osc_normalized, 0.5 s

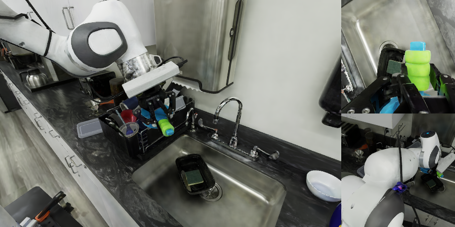R 427 -211 296, 10 -36 -93, -78 55 -30, 35. Camera 71 -457 597, 73 46 -51, 52 -85 -2

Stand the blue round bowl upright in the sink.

[0.028, -0.679, -0.513, 0.004, 0.003, 0.000, 0.99]
